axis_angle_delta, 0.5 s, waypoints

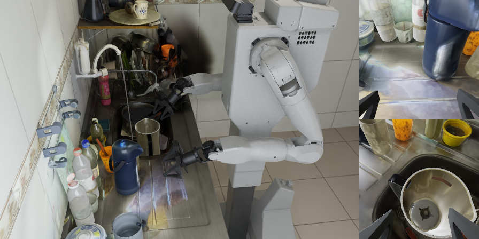R 448 -196 159, 69 41 -60, 55 -84 6, 63. L 441 238 172, 92 -1 -39, -2 -100 -1, 89. Camera 491 1336 1174, -9 -82 -56, -99 10 0

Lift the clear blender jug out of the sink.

right position: 0.6 1.9 -1.8; rotation: -0.27 0.37 0.89 21.0; gripper: 5.0
